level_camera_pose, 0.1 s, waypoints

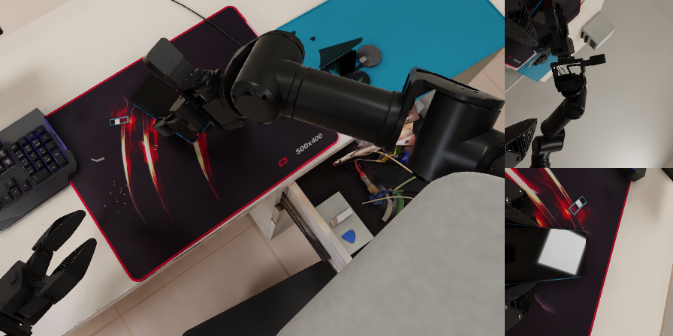R -166 849 379, -48 81 33, 57 1 82, 74. L -236 659 111, 67 -13 73, 46 -70 -54, 92. Camera 866, 0 96 28, 100 0 0
R459712345452581533557501582074 L441665278567487573546430446092

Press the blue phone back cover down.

R459713345452582532556500583033 L441665278567487573546430445092
